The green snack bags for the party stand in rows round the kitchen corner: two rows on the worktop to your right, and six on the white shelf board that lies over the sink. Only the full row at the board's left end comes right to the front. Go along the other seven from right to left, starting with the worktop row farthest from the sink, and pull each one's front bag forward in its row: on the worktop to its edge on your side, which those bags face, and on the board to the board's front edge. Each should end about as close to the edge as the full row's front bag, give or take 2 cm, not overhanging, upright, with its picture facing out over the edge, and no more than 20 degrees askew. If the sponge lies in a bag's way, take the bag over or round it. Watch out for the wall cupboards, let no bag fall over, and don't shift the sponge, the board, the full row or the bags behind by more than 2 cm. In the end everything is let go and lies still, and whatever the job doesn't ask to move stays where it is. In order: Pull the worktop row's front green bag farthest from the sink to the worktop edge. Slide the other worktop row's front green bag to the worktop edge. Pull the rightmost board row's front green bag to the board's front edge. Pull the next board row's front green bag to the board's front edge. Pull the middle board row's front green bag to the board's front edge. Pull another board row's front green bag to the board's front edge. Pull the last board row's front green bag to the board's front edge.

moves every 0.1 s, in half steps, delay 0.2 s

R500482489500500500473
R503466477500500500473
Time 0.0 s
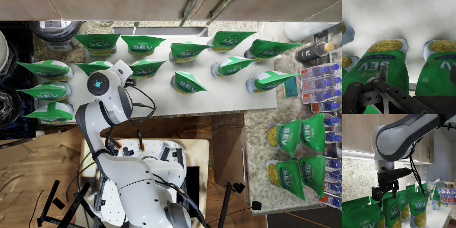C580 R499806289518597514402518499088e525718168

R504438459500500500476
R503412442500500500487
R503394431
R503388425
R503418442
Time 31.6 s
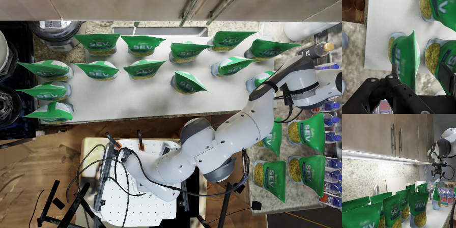C580 R673793292496599513478486597061e570730226

R518490493
R518490493
R515492493
R513496496
R507498498
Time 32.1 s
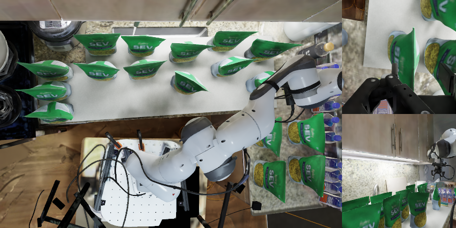C580 R675791292497599513476487596061e571731226

hold
hold
hold
R499500496
R499500496
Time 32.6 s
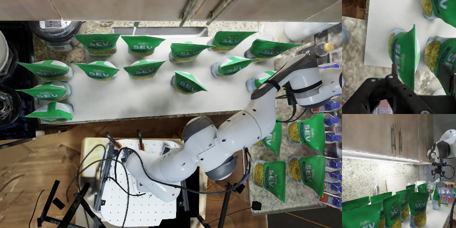C580 R676791292497599513476487596061e572732227

R499500496
R497500497
hold
hold
hold
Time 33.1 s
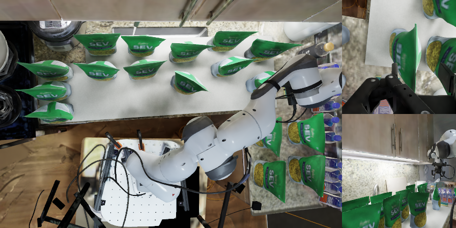C580 R676791292497599512476488596061e573733227

R511522508500500500493
R527544515500498497493
R543568522501496496486
R556584529503496494491
R554576528504494493493
R544572526506496494500
R531566525506496497500
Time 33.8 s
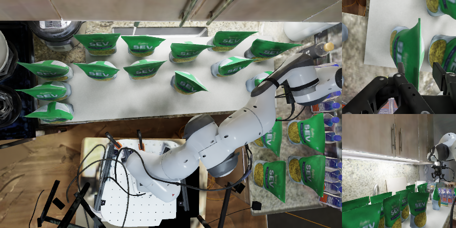C580 R680802294498599510475490596045e575736229

R521544521506496497500
R516542521507498498500
R513540518508498497500
R510540518508498497500
R507536515508498500500
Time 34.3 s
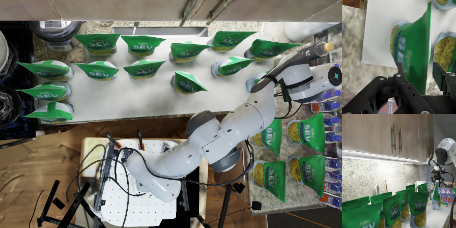C580 R683811296500600509474491596045e578740232

R503524511508498500460
R504514510508498500460
R503508508508498500460
R504506507507498498467
R504506507507498498476
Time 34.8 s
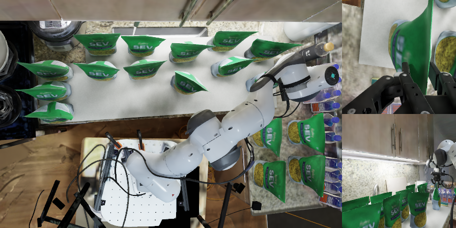C580 R683815297500600509474491596028e578741233

R504504507507498498481
R503504506507500498482
R501504501506500500482
R501486499
R499466499
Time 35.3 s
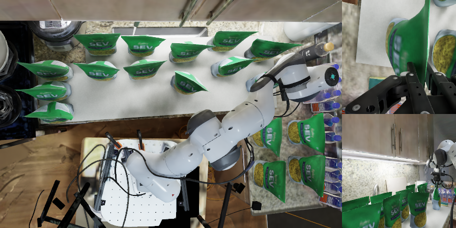C580 R684815298500599511473489596018e579741233

R497466500
R497468500
R497468500
R497468500
R497468500
R497468500
R497470500
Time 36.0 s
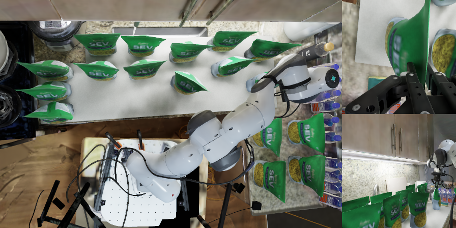C580 R684815297500599513473488595018e578740232

R496476499
R497486500
R499498499
R501504499
R503506500
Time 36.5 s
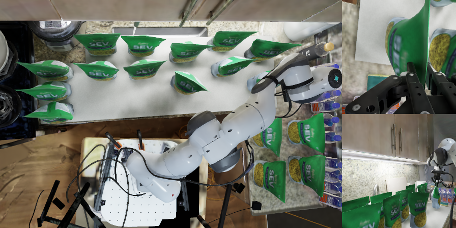C580 R684810298500599514472487595018e578739232

R503506500
R504506501
R504506501
R504506501
R504504501
R504502501
R503500503
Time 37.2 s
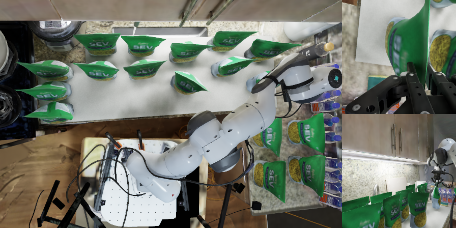C580 R683811297499599513473487595018e578740232

R503498503
hold
hold
hold
hold
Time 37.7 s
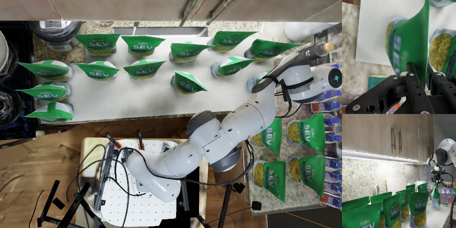C580 R684811298500599513473487595017e578740232

hold
R511500480499512499490
R521500462499524499490
R532500442499534499490
R534500433500536500490
R523504447501528499490
R518506453503522500490
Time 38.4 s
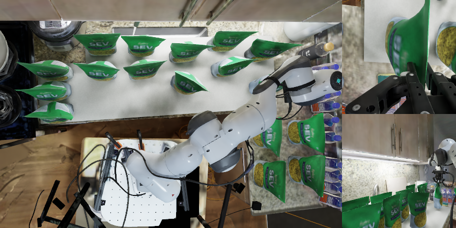C580 R687810292501599511485489598017e579740231

R512506459503518500490
R509506462504516501490
R507504465504512501490
R502504472506510500490
R500508480506506500490
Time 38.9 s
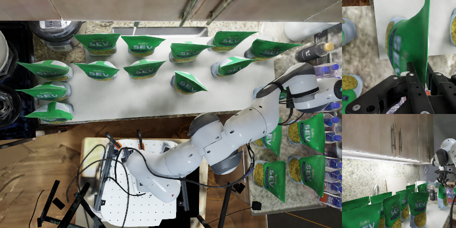C580 R692810284504599510498491600017e580740230

R494514486506504500490
R491516489507504501490
R491518489506504503490
R493518487506502503490
R494514489507502501490
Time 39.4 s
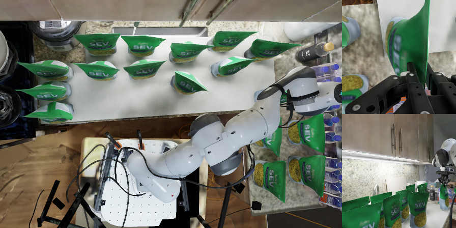C580 R694813281504599509502491600017e580740229

R494510492507502501490
R493506496507500501490
R491504497507500501490
R492504500507500501490
R492504500507500501490
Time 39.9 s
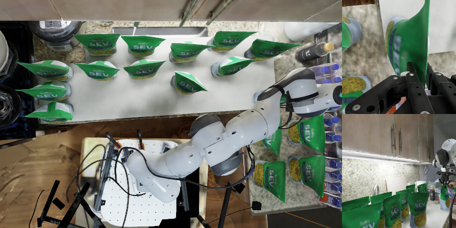C580 R695814279504600509503491600017e580740229

R490502499506500500490
R490498499
R489496500
R489496503
R492496503
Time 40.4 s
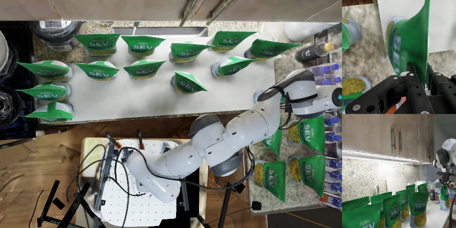C580 R695815279505599511504489599017e580739229

R497498503
hold
hold
R504502499
R504502499
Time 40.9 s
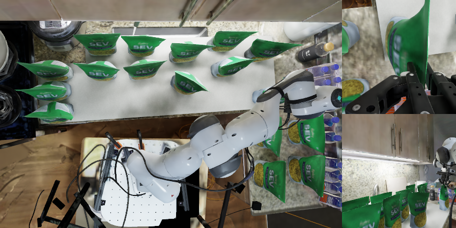C580 R693814279504599512503488599017e578737228

R504500499
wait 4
R494500500
R489498500
R483496500
R482496499
R476498496
R472500495
R469500495
R472500495
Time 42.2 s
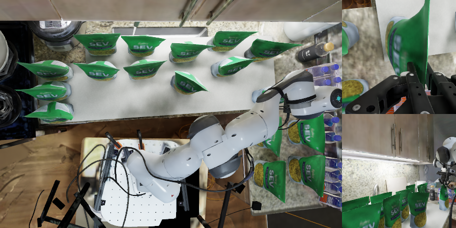C580 R692814280504599513503487599017e578737227

R479498493
R483498492
R489498492
R489498492
R490498493
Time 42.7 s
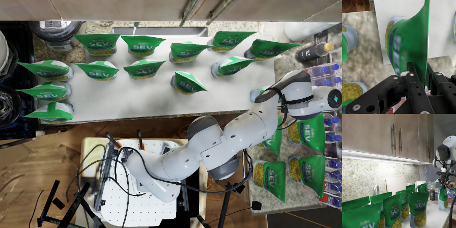C580 R690815280504599513503487599017e576735227

R490498493
R494498494
R499498496
R501498496
R503498497
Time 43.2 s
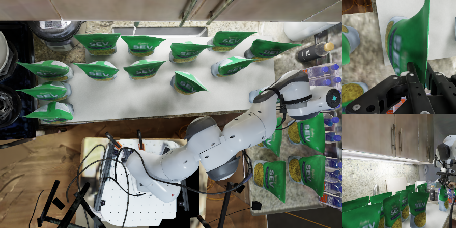C580 R688815279504599512502488599017e575734227

hold
hold
hold
hold
hold
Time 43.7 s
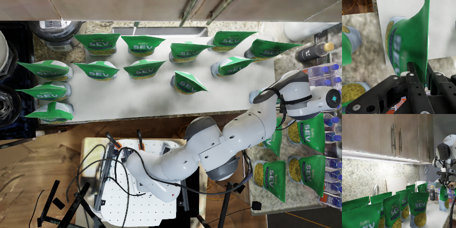C580 R688814279504599512503488599017e575734226

hold
R503506500
R503510500
R503510500500500500540
R501510501500500500540
R501508501500500500540
R501506501500500500540
R500480497499500501532
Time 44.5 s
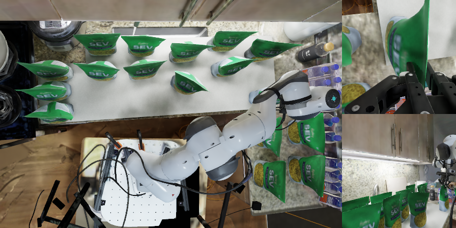C580 R688815279505599512503488599024e574734226

R497456492500500503523
R490416490500498503514
R480384489
R456398505497496506500
R437426522497492506500
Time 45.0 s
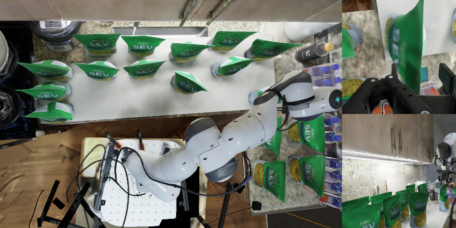C580 R689806278506599513503487599062e573732225

R424460535496490507500
R416488544496488507500
R409506545496488507500
R404512544497488509500
R400512542499488507500
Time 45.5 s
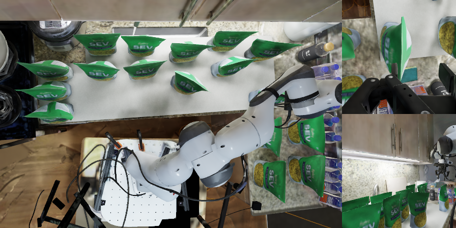C580 R679792283505599513498487599062e567727222

R400508542500488506500
R400508542500488506500
R402506544500488503500
R404508544500488503500
R406508545500488503500
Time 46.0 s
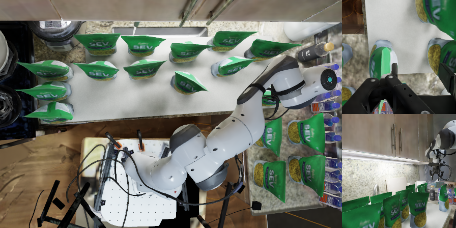C580 R661791294501599512490488599062e559723220

R407508544500488503500
R410506544500488503500
R416506541500490503500
R437508528500492503500
R447508523499494501500
